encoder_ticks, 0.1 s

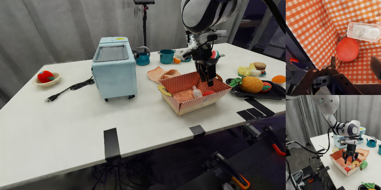R joints -4 16 3 -126 -13 119 120, 447 -50 95, -38 -18 -91, 87 -41 -28, 62. Camera 147 383 393, 72 -28 -63, -39 -92 -4
2003,2231,2082,617,1901,3398,3417,62

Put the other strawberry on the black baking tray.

2000,2252,2071,565,1886,3486,3427,62
